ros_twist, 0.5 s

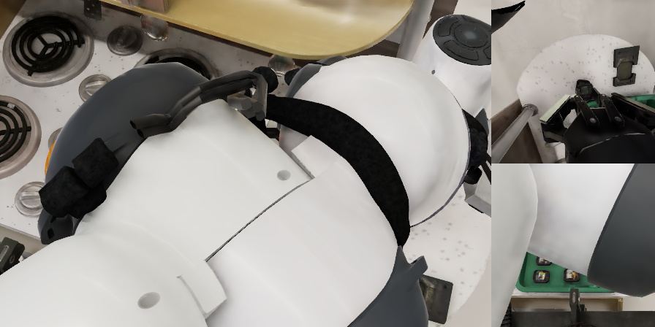R 640 -231 32, -1 0 -100, -100 3 1, 35. Camera 153 -209 954, 44 18 -88, 38 -93 0

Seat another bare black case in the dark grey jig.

twist: {linear: {x: -0.045, y: -0.020, z: 0.041}, angular: {x: 0.00, y: 0.01, z: -1.08}}
gripper: {position: 0.026}
